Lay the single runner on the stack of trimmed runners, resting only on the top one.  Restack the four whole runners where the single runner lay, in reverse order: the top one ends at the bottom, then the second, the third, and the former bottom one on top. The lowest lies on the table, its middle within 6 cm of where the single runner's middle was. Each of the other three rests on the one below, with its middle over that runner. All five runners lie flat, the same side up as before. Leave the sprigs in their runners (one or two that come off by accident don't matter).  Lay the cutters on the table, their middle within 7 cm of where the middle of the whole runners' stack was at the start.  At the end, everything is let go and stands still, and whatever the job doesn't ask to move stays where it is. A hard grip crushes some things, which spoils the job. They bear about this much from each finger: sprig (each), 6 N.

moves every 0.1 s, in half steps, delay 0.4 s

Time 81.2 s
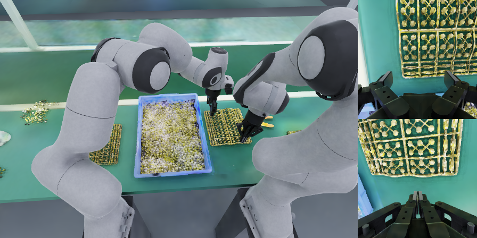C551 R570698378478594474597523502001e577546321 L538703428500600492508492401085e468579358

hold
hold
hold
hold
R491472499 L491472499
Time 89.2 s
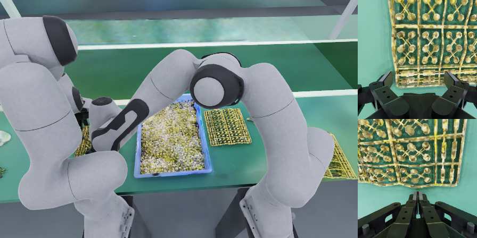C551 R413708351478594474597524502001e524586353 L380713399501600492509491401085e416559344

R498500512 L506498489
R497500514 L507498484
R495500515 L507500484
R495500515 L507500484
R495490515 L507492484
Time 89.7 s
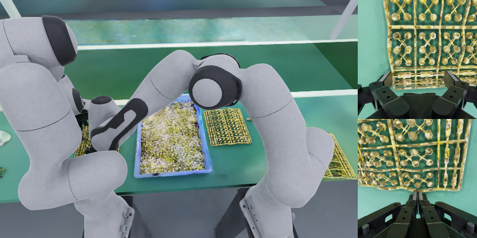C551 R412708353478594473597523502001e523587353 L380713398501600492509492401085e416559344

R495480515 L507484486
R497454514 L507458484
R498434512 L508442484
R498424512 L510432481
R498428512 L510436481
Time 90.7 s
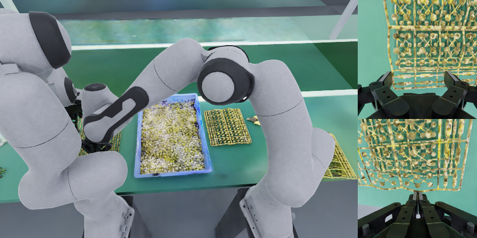C551 R411691353479594473597523503001e527579351 L379695398500600494510494401085e420552331

R495494515 L507504486
R495494515 L507504486
R495494515 L507504486
R495494515 L507504486
R495494515 L507504486
R495494515 L507504486
R495494515 L507504486
R495494515 L507504486
R511488517 L523496488
R527482519 L539490491
R539478523 L553486492
R539478521 L552486490
R539484521 L551492488
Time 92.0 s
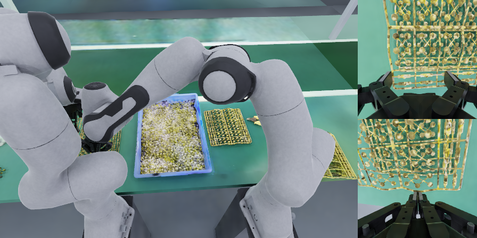C551 R412692353479594473597522503001e529577351 L380696398500600493510493401085e420551329

R541486522 L556494488
R546488523 L559498491
R548490524 L561500491
R550492523 L563502492
R550494523 L563502492
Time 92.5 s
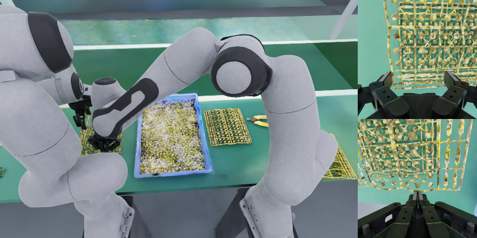C551 R424689355480594473598522503001e536571350 L392692400500600494510494401085e424550326

R548494524 L563502492
R548494524 L563502492
R550494523 L563502492
R550492523 L563504492
R550492523 L563504490
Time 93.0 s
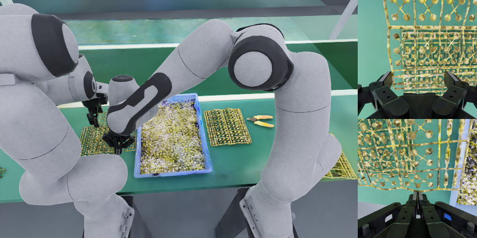C551 R438688357480594472598522503001e544564348 L406692402500600493509493401085e427549325

R548492524 L563504492
R548494524 L563504492
R548494524 L562502494
R549494525 L562504492
R548492524 L562506492
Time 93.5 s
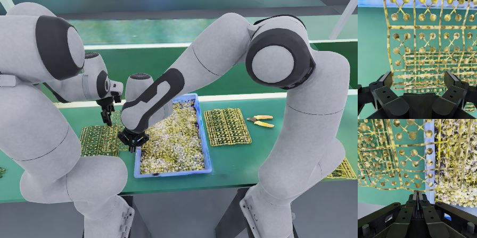C551 R452688360480594472598522503001e552558345 L420692405500600493510493401085e430549325

R548492524 L564506493
R548492524 L564504493496502500500
R548492524 L564504493
R548492524 L562504492
R548492524 L562506492
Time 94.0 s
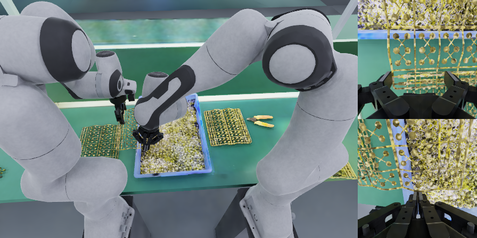C551 R466688362479594472597522503001e558554339 L434692407501600494510494401085e433549326

R549492525 L563504492
R548494524 L563504492
R548494524 L564504493
R548492524 L562506492
R549492525 L562504494
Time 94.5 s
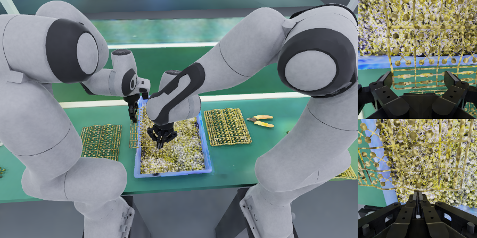C551 R480688364479594472597522503001e563550332 L448692410501600493509493401085e436550328

R548492524 L562504492
R548494524 L562504494
R548492524 L562504494
R549492525503504503499 L562504494
R548492524 L562502492
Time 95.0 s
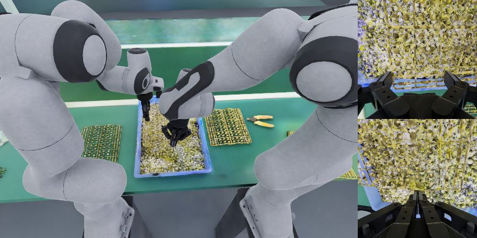C551 R494688367479594472597522503001e566548324 L463692412501600493509493401085e439551332

R548494524 L562504492
R548492524 L562504492
R548492524 L562504494
R546492524 L562504494
R546492524 L561504495498502501500
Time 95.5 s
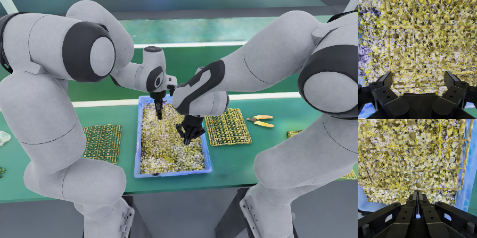C551 R509688369479594472597522502001e569547318 L477692415501600493509493401085e442553336

R548492524 L562504494
R550492523 L562502492
R548492524 L562502494
R548494524 L562502494
R548494524 L562504494
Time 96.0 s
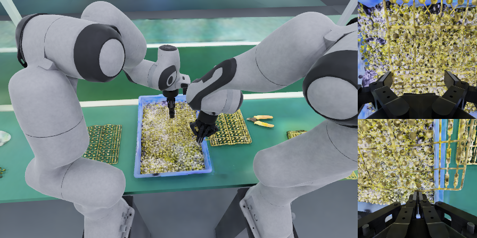C551 R523688372479594472597523501001e571546313 L491692417502600493508493401085e446556340

R550494523 L564502493
R548492524 L562502494
R548492524 L562502494
R548492524 L562504494
R550492523 L564502493
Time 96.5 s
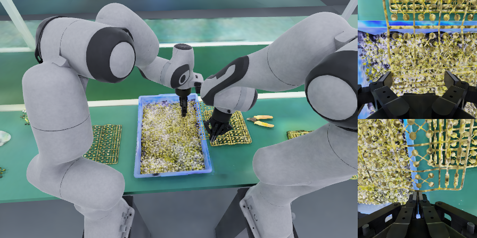C551 R537689374478594472597523501001e573546311 L506692420502600493508493401085e451560344

R550492523 L564502493
R548494524 L564502493
R548494524 L562504494
R548496524 L564504493
R548506522 L562512492496502501500
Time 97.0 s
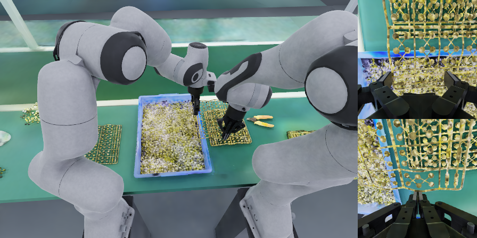C551 R551688377478594472597523501001e574546310 L520692422501600493508493401085e457565349

R543514521 L560518493
R535530523 L549534493
R526540522 L542544492
R514550518 L528552489
R505550517 L522554489
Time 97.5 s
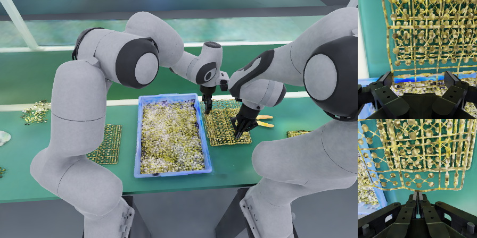C551 R565690379478594472597523501001e576546315 L533694424501600492508492401085e463571353

R498542516 L513546488
R493534516 L510536487
R493522516 L510524487
R493516516 L510518487
R493504516 L510510487
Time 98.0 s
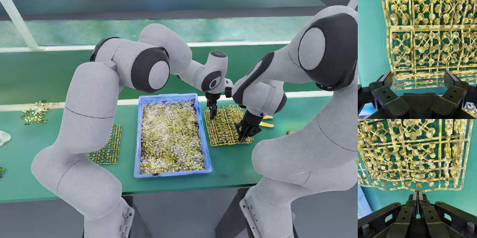C551 R570702380478594472597523501001e579547329 L538707425501600492508492401085e468579358

R495500515 L509504485
R497496508 L505500491
R499496503 L503500497
R503496497 L501500502
R504496490 L499500509
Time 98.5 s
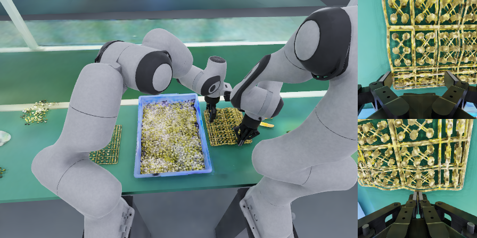C551 R570706380478594472597523501001e581549335 L538711425501600492508492401085e469582360

R504490483 L496490512
R504482483 L494482513
R502458488 L497460508
R500442494 L501442502
R500458494 L500458500
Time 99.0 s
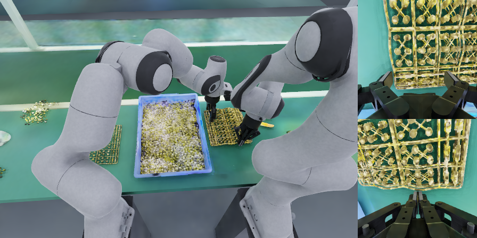C551 R570706379478594474597523501001e580548331 L538710427501600491508491401085e468582360

R501488493 L497486497
R501508493 L497510497
R502504499 L500504500
hold
hold
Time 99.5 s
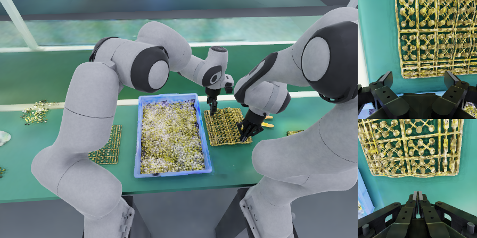C551 R570697377478594474597524501001e577546320 L538701428501600491508491401085e467578358

hold
hold
hold
hold
hold
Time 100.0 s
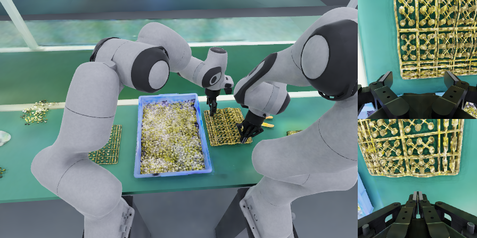C551 R570697377478594474597524501001e577546319 L538702428501600491508491401085e467578358

R490474497 L489474500
R481448497 L480448497
R456448492 L456448492
R439472488 L440472485
R428498486 L431502485
R430500492 L434502486
R429500490 L436498485
